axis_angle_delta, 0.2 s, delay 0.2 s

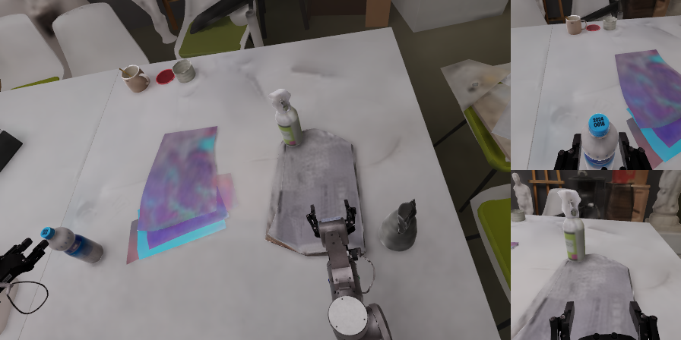R 440 -221 143, 97 6 -23, 7 -100 3, 70. L 369 510 217, 90 -13 -41, -14 -99 0, 45. Camera 127 -216 853, 51 21 -83, 2 -97 -23

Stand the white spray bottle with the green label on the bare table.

right position: 6.1 2.4 2.3; rotation: -0.13 0.88 0.46 1.6; gripper: 7.0
left position: -1.1 0.2 0.5; rotation: -0.30 0.07 0.95 0.2; gripper: 4.6
